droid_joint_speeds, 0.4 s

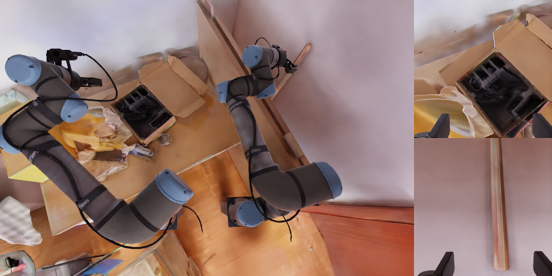R joints -77 -100 -84 -67 33 -113, 677 -430 1254, 37 -75 -54, 90 44 0, 83. L joints -46 -88 -77 -85 73 41, 539 449 1294, 46 1 -89, 0 -100 -1, 87. Camera 70 -1 1995, 30 -3 -95, -4 -100 2

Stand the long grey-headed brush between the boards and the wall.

[0.04, 0.03, 0.00, -0.08, -0.01, 0.07, 0.00, 0.00, 0.00, 0.00, 0.00, 0.00, 0.00, 0.01]
